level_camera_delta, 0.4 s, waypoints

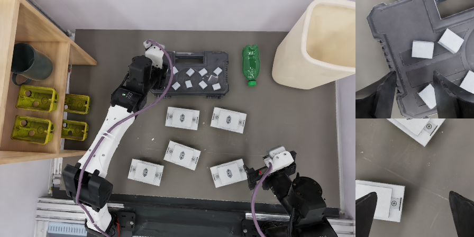R 214 684 -58, -31 65 70, 92 0 40, 88. L -123 764 258, 23 69 68, 94 1 -33, 45. Camera 861, -6 99 11, 100 6 0

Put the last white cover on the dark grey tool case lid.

R500500500 L484441451506501498543
